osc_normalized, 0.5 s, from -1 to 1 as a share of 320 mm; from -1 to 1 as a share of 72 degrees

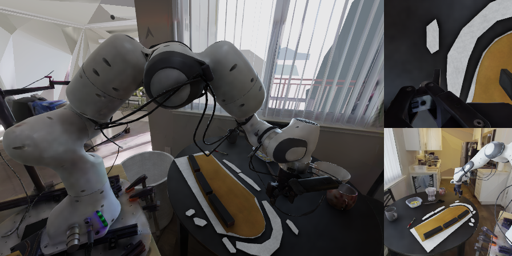R 607 -334 114, -2 -1 -100, -90 43 1, 76. Camera 57 -507 627, 52 76 -39, 83 -56 0

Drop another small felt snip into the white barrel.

[0.019, -0.076, -0.171, 0.000, -0.003, -0.001, -0.73]
